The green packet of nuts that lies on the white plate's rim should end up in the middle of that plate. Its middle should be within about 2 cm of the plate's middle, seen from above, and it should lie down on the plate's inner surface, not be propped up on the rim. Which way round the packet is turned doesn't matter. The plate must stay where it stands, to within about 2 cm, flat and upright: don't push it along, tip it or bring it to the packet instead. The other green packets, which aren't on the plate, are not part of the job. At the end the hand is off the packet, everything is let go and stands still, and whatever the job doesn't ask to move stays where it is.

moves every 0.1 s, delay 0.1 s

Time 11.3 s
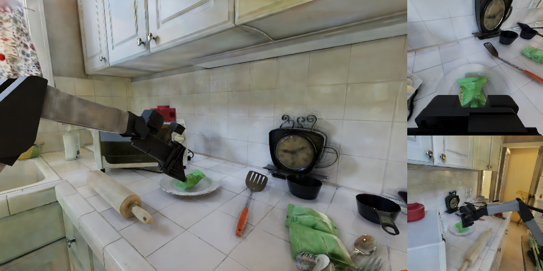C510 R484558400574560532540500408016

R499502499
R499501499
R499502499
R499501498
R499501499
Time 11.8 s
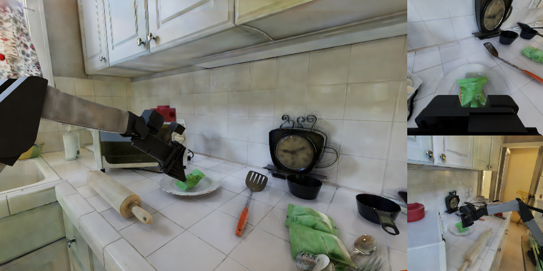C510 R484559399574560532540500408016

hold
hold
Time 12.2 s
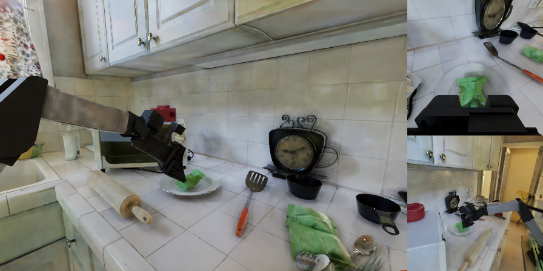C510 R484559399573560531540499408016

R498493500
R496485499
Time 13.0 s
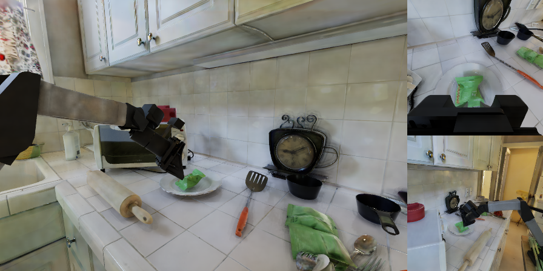C510 R481552393572563528540495408051

R477456466505501497523
R481473475504501498510
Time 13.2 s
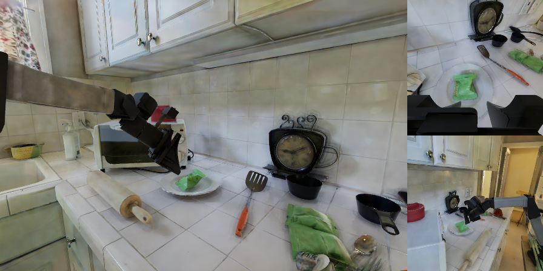C510 R478542388573561531540498408074

R484490480
R486495482
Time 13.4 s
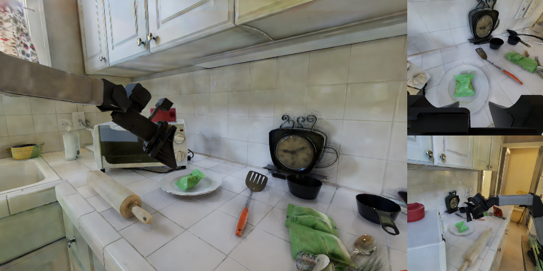C510 R476541385573562531541497409074

R488491485502502499500
R489484487504502498500
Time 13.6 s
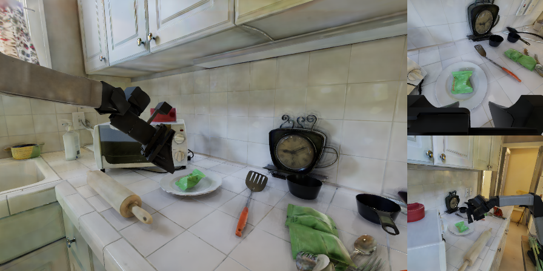C510 R476544383572563529541495409074

R489480487506502497500
R488481486505502497500
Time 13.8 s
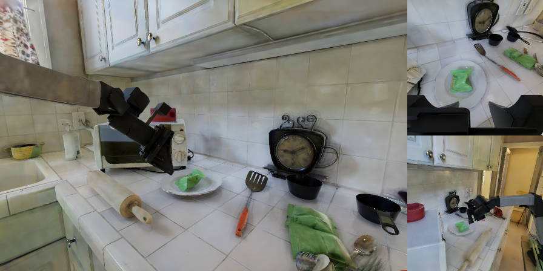C510 R475543382572563529541495409074

R489482487505502498500
R491483491506502497500
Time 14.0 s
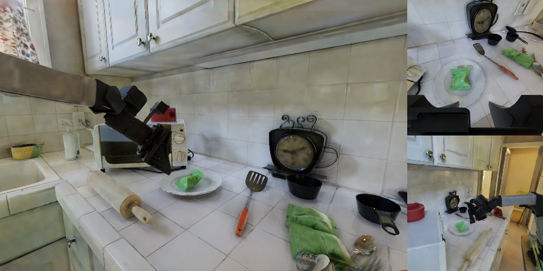C510 R474542381572563529541496409074

R493486492505502498500
R493487494505502498500
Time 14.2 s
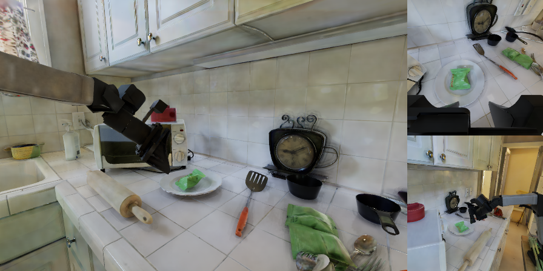C510 R473542380572563529541495409074

R495486496505502497500
R495486496505502497500
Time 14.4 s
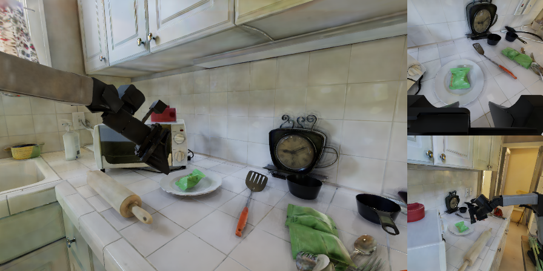C510 R473542380572563529541495409074

R495486496505502497500
R496486498506502497500
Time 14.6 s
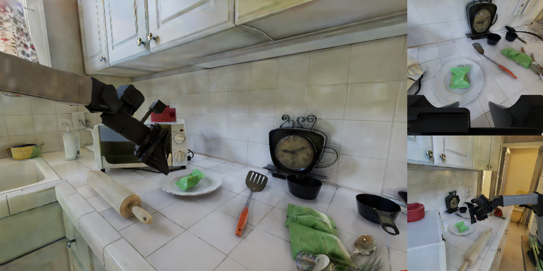C510 R472542379572563530541496409074

R499487500505502498500
R501493500503502498500
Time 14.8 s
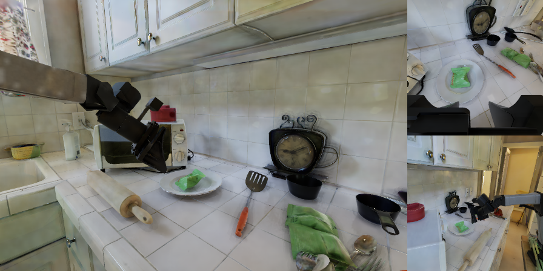C510 R471539378573561531541498409074

R502499501
R502502501
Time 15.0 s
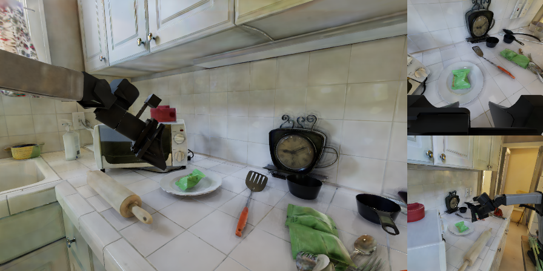C510 R472538378574560531540499408074

R500502501
R500503500
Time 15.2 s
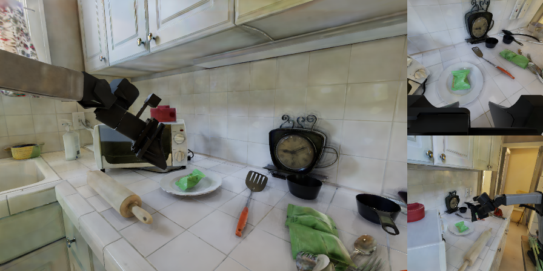C510 R472538378574560531539499408074

R500503500
R500503500
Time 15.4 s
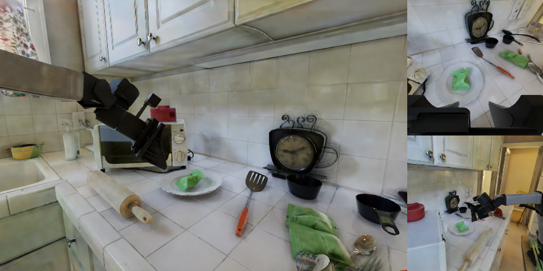C510 R472538378574560531539499408074

R500503500
R500503500
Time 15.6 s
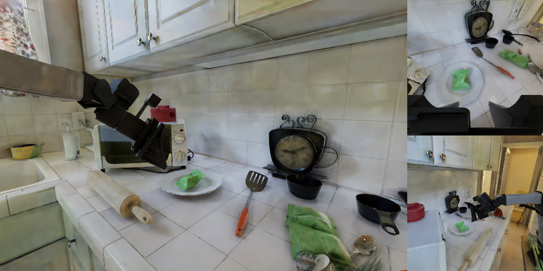C510 R472538378574560531539499408074

R500503500
R500503500
